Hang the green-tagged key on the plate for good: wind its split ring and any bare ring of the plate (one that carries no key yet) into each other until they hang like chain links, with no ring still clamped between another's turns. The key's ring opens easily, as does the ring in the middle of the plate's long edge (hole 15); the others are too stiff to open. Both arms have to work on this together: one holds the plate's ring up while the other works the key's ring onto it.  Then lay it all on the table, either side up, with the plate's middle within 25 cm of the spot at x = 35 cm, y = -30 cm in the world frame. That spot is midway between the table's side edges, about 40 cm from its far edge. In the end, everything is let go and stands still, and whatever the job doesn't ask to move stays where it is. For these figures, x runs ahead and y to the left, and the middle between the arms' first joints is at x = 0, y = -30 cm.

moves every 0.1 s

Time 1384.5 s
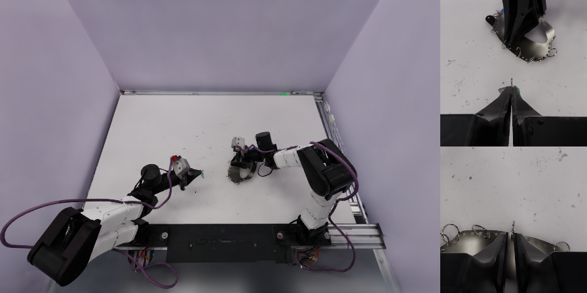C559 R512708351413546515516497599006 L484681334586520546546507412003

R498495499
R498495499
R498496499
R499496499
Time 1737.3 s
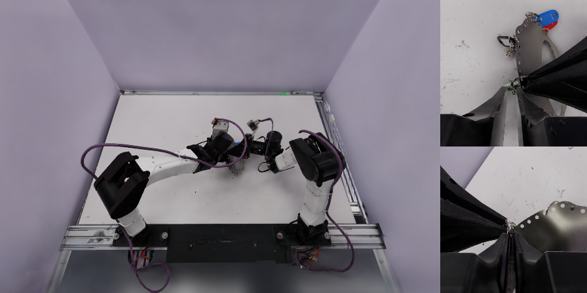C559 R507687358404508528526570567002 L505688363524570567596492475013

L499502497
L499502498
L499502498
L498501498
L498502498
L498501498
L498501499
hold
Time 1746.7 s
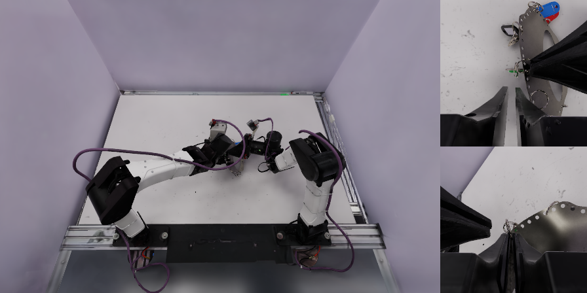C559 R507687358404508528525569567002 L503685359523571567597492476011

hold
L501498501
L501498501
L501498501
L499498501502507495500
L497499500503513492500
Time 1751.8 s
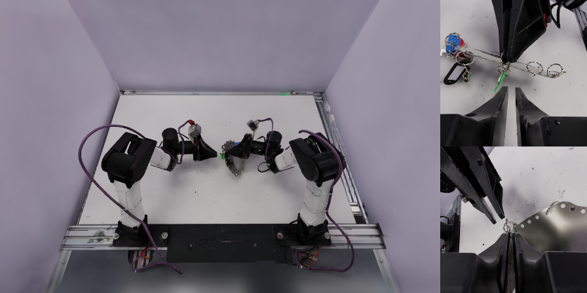C559 R507687358404508528525569567002 L500685359599510506509468406011

L505503499493505500500
L505506496491506500500
L505508495490506500500
L506511494490507500500
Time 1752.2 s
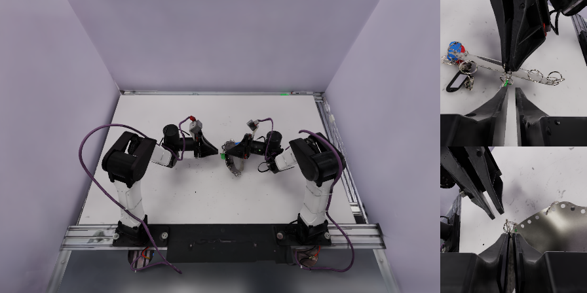C559 R507687358404508528525569567002 L501683361600509504507466406011

L506512494489507501500
L507512494489508501500
L506511493489507501500
L505511492491506501500
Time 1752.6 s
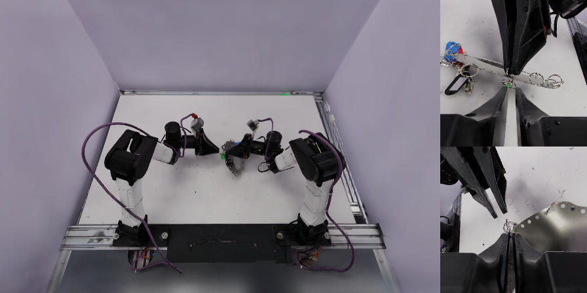C559 R507687358404508528525569567002 L502683362600509500504461408011

L503513491492505501500
L502512491494505501500
L502511492495504501500
L502511492495504501500
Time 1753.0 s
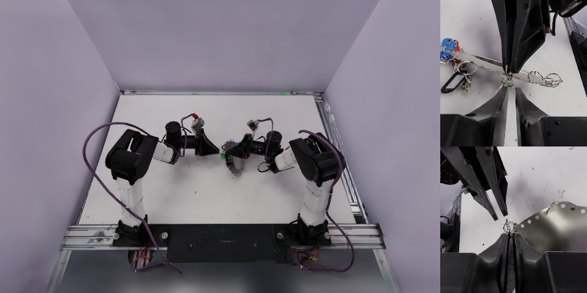C559 R507687358404508528525569567002 L502685361600509498502458409011

L502510493496503500500
L502506495497503500500
L502502497
L502497499
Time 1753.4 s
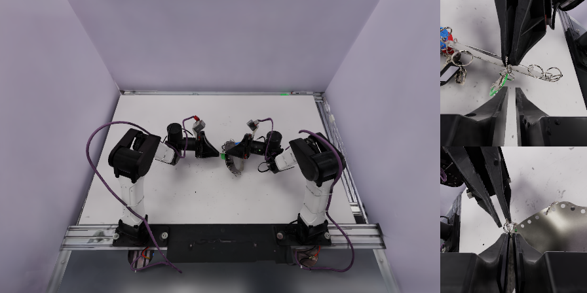C559 R507687358404508528525569567002 L502688360599510496501453412011

L501496500
L501497501
L500497501
L500498501
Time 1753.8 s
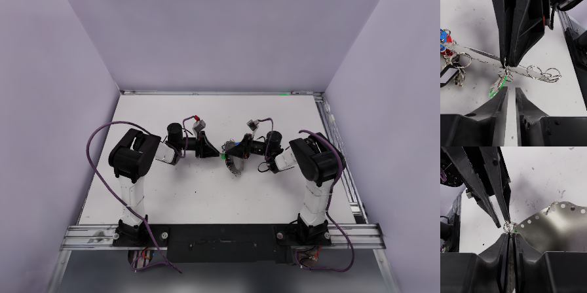C559 R507687358404508528525569567002 L503687360599509495500454411011

L500498501
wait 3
L501499500
L503499500
L504499500
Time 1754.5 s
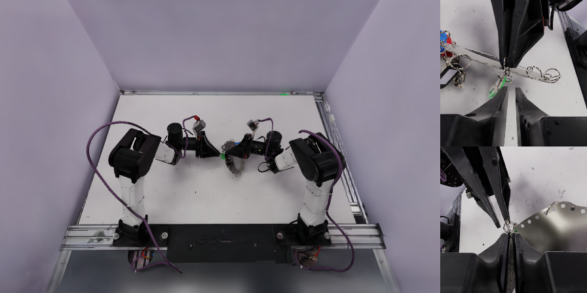C559 R507687358404508528525569567002 L503687360599509495499455411011

L505499500
L505498501
L505498502
L504499503
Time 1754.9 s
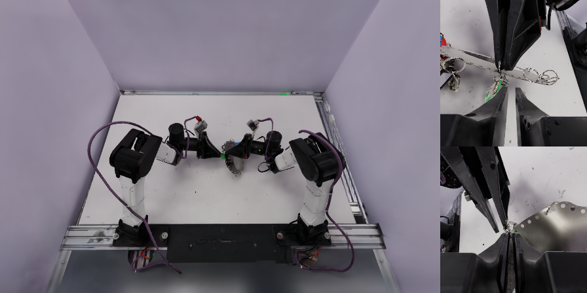C559 R507687358404508528525569567002 L504687359599509493498455411011

L503499504
L502499504
L501499504
L501499504
L501500504
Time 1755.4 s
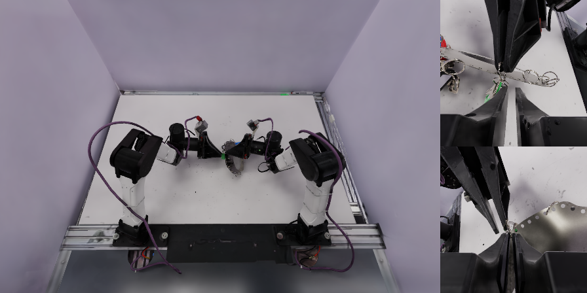C559 R507687358404508528525569567002 L505687359599509494499455411011

L501499503
L500499502
L500499502
hold
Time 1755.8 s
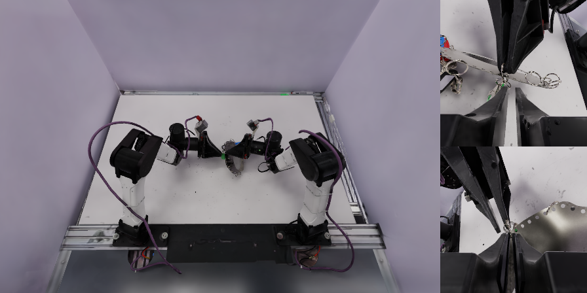C559 R507687358404508528525569567002 L505687359599509495500455411011

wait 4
L500500499500502500500
L499501499500504500500
L499501499500506500500
L499503498499508500500
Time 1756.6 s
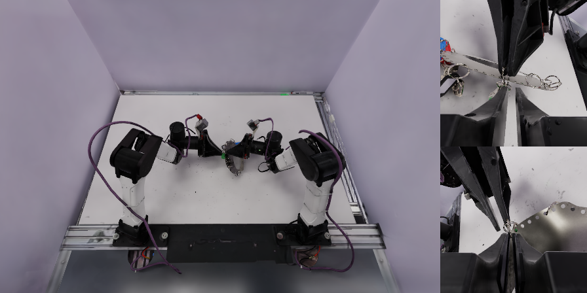C559 R507687358404507528525569568002 L505685360599509494499455411011

L499504497500509499500
L499506496500510499500
L498507494500508500500
L498507494500506500500
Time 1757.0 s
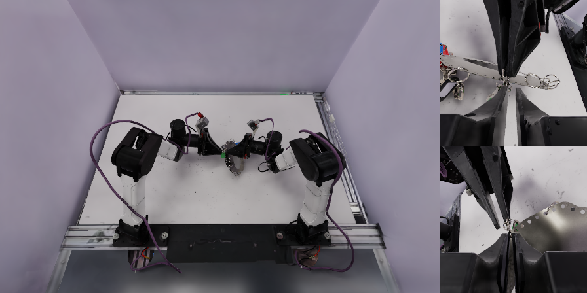C559 R507687358404507529526569568002 L505685361599508489494456411011

L498507494499504500500
L498507495499504500500
L498507495499504500500
L499506495499504500500
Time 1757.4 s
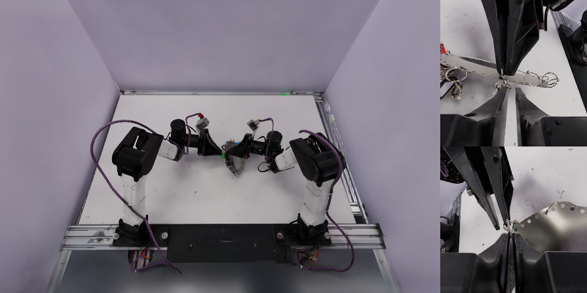C559 R507687358404508528526569567002 L505686360599508487492455411011

L499504497
L499503499
L499502501
L500501502
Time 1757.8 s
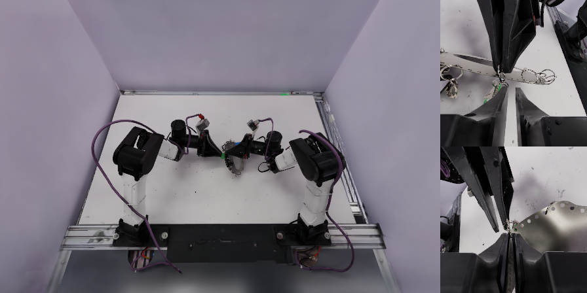C559 R507687358404508528526570567002 L505686359598508484489455412011

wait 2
L499501502
L498501502
L499501503
L500502502
L500502503
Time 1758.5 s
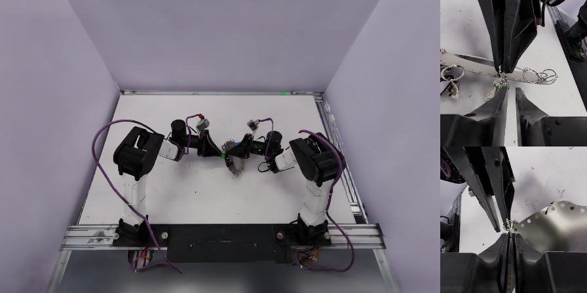C559 R507687358404508528526570567002 L505687359598508484489455411011

L500502503
L500501502
hold
hold
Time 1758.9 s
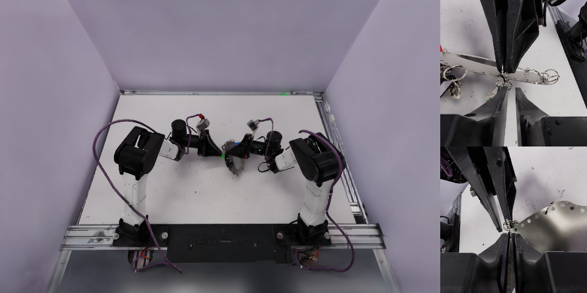C559 R507687358404508528526570567002 L505687360598508484489455411011

hold
hold
L501500500
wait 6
L501500500
L502500500
hold
hold
hold
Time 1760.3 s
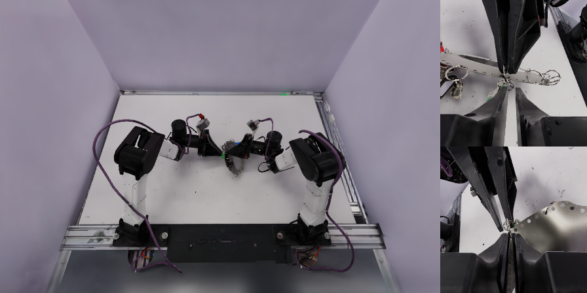C559 R507687358404508528526570567002 L505687360599508485490455411011

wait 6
L501500500
hold
hold
hold
hold
hold
L501500498
L502500497
L501500497
L501500498
hold
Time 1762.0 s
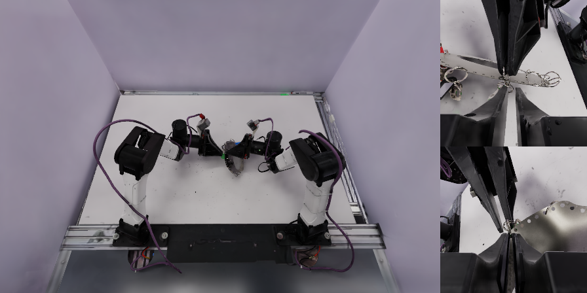C559 R507687358404508528526570567002 L506687360599508485490455411011

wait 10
L499499498
L498499498
L499499498
L499498499
L499497500
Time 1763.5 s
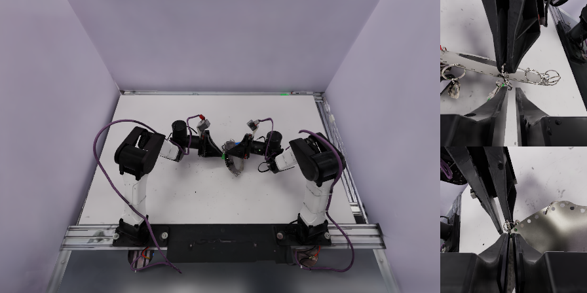C559 R507687358404508528526570567002 L506688359599508485490454412011

L500497500
L500496500
L500496500
L500496501
L500497500
L500497500
L500497500
L500497500
L500497500
L500498500
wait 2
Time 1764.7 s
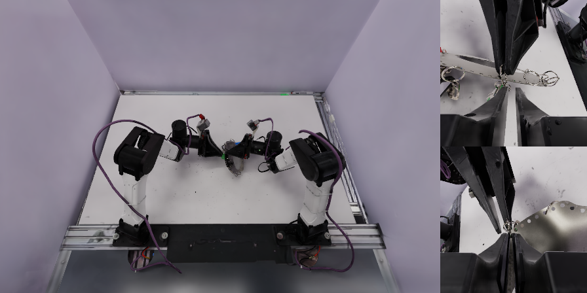C559 R507687358404508528526570567002 L506687359599508485490455411011

hold
hold
L499500501
hold
hold
hold
hold
hold
L500500501
L500500502
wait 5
L500500502
L500500502
hold
hold
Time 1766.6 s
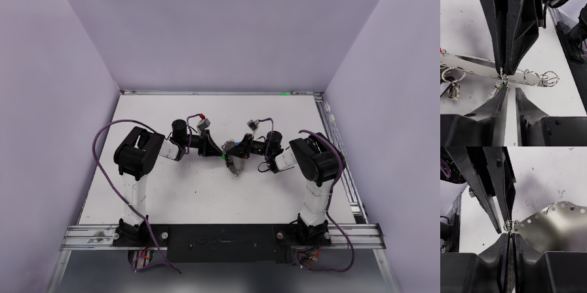C559 R507687358404508528525569567002 L506687360598508484490454412011

hold
hold
hold
L500500501
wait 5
L500501500500500500495
L500501501500500500495
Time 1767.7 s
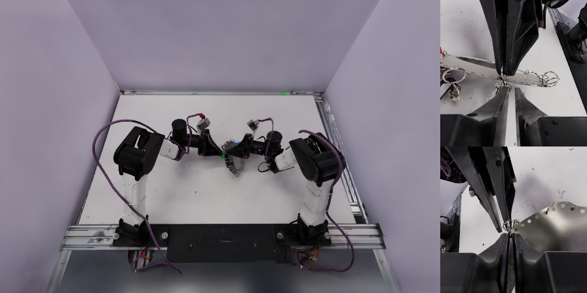C559 R507687358404507528525569568002 L506686360598508484490455412007

L500501500500500500495
L500502500500499500495
L500502500500499500496
hold
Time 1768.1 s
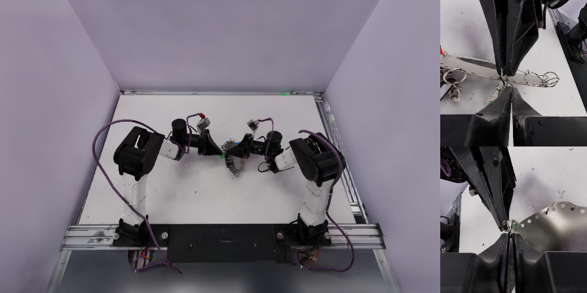C559 R507687358404508528525569568002 L506686360598508484489455411003

hold
hold
L500501500500499501505
hold
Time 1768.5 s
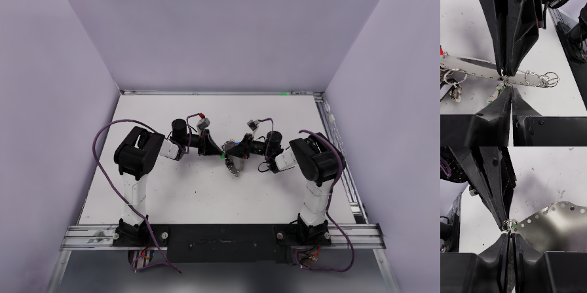C559 R507687358404508528526569567002 L506686360598508484489456411003

hold
hold
hold
hold
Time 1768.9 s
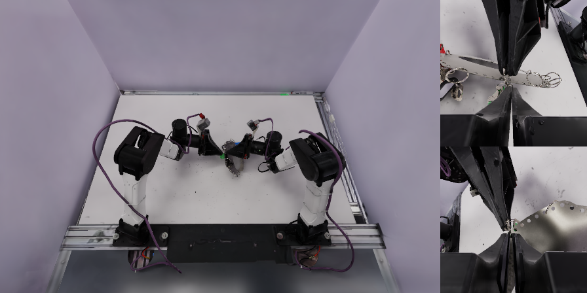C559 R507687358404508528526570567002 L506687360599508485490456411003

hold
L499498498
L499498498
L499497498
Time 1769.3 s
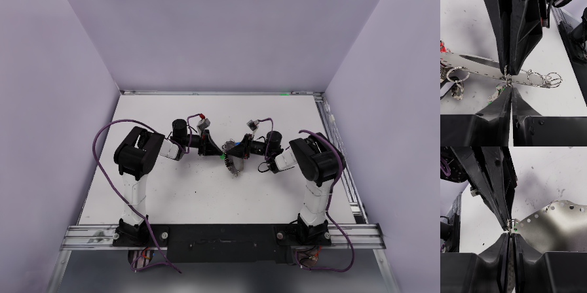C559 R507687358404508528526570567002 L506687360599509485491455411003

L500497498
L500498498
hold
hold
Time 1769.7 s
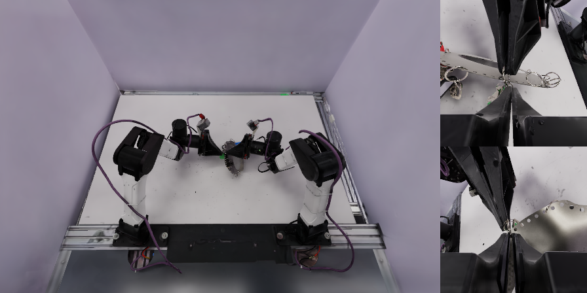C559 R507687358404508528526570567002 L506687360599509485491455411003

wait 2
L500499500504500499500
L500499500508500498500
L500499500512499498500
L500499500514499498500
L500499501515499498500
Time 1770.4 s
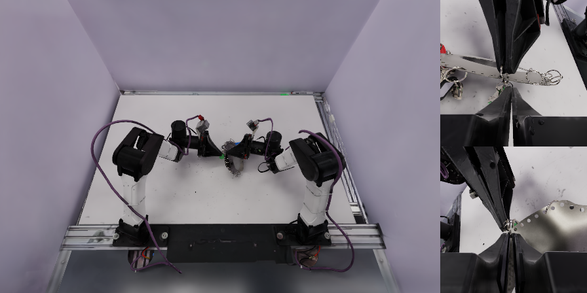C559 R507687358404508528526570567002 L505687359599509487491462408003

L501499502516499498500
L501500502516498498500
L501500502516498498500
L501500502513498499500
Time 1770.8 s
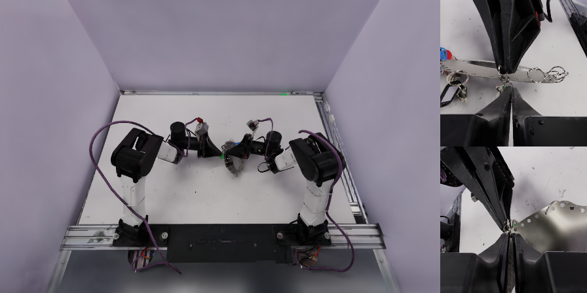C559 R507687358404508528525570567002 L505687359599509489492474404003

L501500502509499499500
L501500502505499500500
L501500502503499500500
hold
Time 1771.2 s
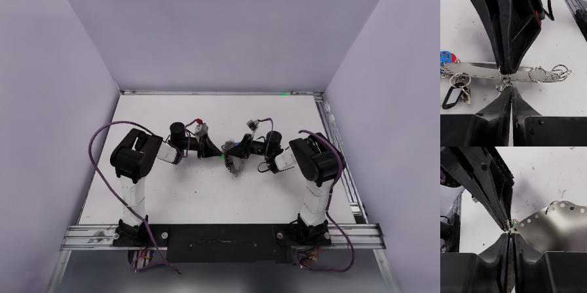C559 R507687358404508528525569567002 L505687359599509490492479403003

hold
hold
hold
hold
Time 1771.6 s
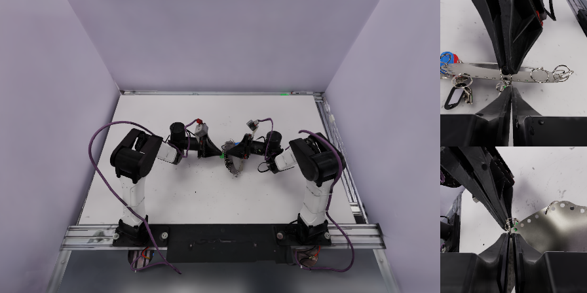C559 R507687358404508528525569567002 L505687359599510491493480402003

hold
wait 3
L500500499503500500500
L500501498507500499500
L500501497511499499500
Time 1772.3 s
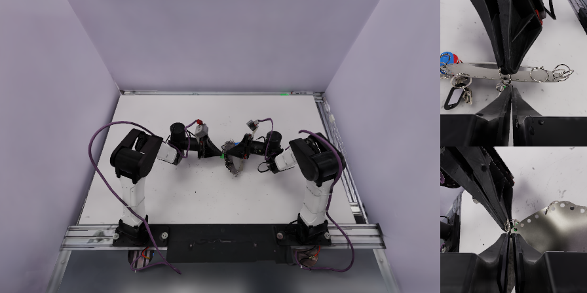C559 R507687358404508528525569567002 L505687359599510491493482402003

L500500498513499499500
L500499499515499499500
L500499500516499499500
L500499500516498499500
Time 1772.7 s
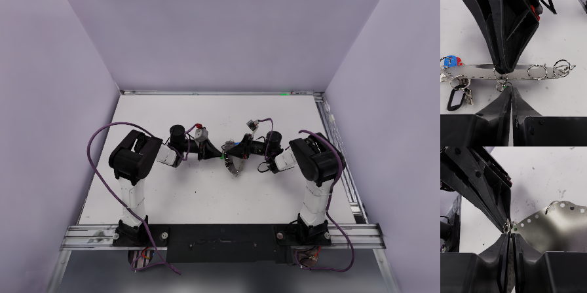C559 R507687358404508528525569567002 L505688357599511493494494400003

L500499499516498499500
L500499500512499499500
L500499501509500499500
L500499502505500499500
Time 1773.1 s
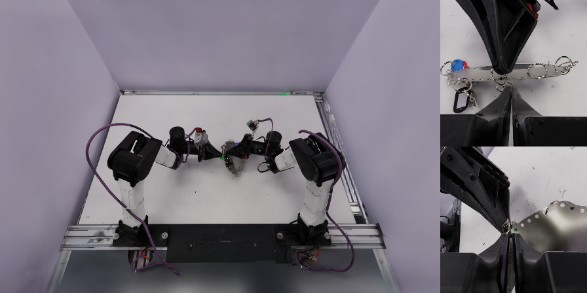C559 R507687358404508528525569567002 L505688357599511495495504400003

L500499501504500499500
hold
hold
hold
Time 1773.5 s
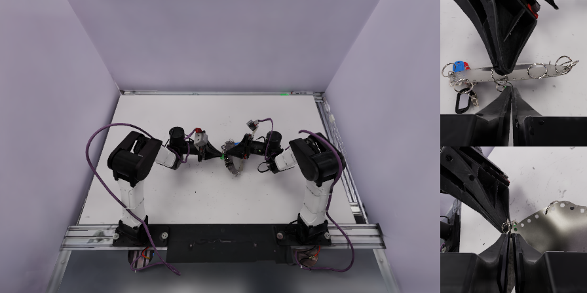C559 R507687358404508528525569567002 L505687357599511495495506400003

hold
hold
hold
L500501501504500500500
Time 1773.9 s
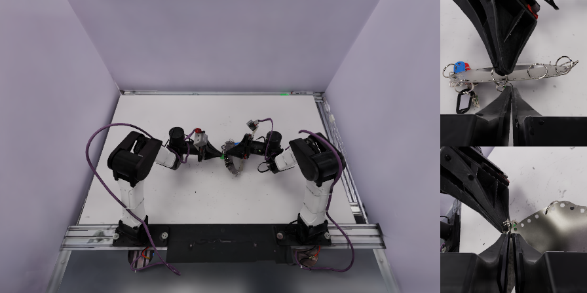C559 R507687358404508528525569567002 L505687357599510496495507400003

L500501500508499500500
L500502500511499500500
L500502500512498500500
L500500500513498500500
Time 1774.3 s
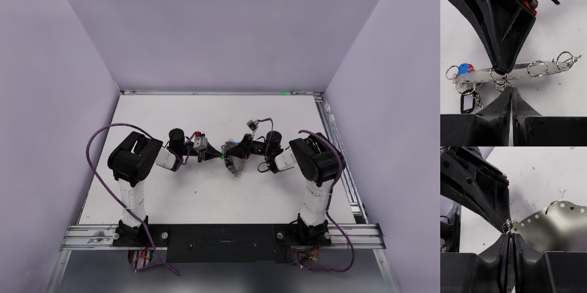C559 R507687358404508528525569567002 L505688356599510497495517401003

L500500501514498500500
L500499501510499500500
L500498501506499500500
L500498501503499500500
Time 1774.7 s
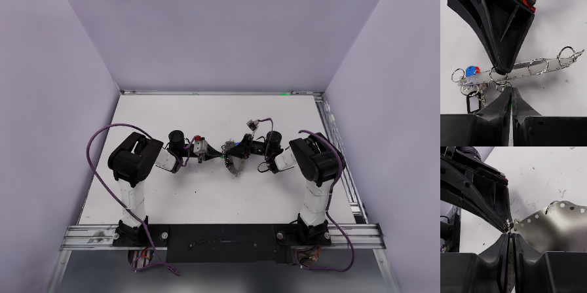C559 R507687358404508528525569567002 L505688356599510499496526404003

hold
hold
hold
hold
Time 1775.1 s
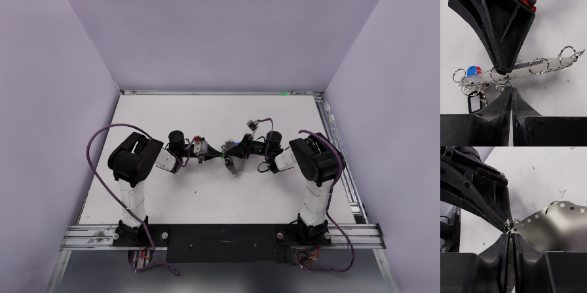C559 R507687358404508528525569567002 L505688356599510500497527404003

L500499499504500501500
L500500499508499501500
L500501498511499501500
L500501498513499501500
